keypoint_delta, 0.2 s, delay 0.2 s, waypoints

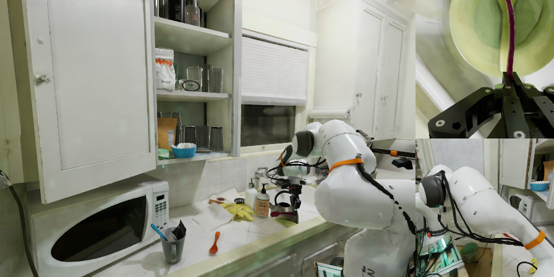R 514 550 1138, -3 99 -15, 10 15 98, 5. Camera 541, 0 10 100, 100 0 0

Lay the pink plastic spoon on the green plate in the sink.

R504519509501500505501499495
